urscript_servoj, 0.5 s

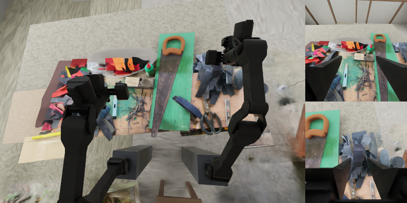R joints -4 128 129 -68 1 1, 519 -267 165, 40 -4 -91, -9 -100 0, 41. L joints 1 70 74 -43 0 -1, 355 234 284, 78 1 -63, 3 -100 2, 85. Camera 144 0 778, 26 11 -96, 4 -99 -10
servoj([-0.0644, 2.2308, 2.2601, -1.1858, 0.0140, 0.0191]) # right
rq_move(135) # right
servoj([0.0158, 1.2166, 1.2948, -0.7562, 0.0004, -0.0252]) # left
rq_move(2) # left

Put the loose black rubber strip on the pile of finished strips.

servoj([-0.0660, 2.2220, 2.2081, -1.1369, 0.0138, 0.0190]) # right
rq_move(205) # right
